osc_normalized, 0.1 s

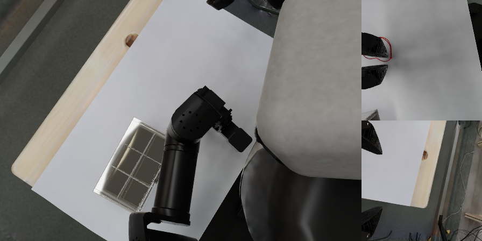R 370 -346 198, 54 14 -83, 25 -97 1, 92. L 206 -52 14, 1 0 -100, 21 98 0, 12. Camera 171 131 1032, 9 -15 -98, -85 -53 0

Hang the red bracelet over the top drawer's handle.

[0.000, 0.000, 0.000, 0.000, 0.000, 0.000, -1.00, 0.000, 0.000, 0.000, -0.012, 0.001, 0.000, 1.00]
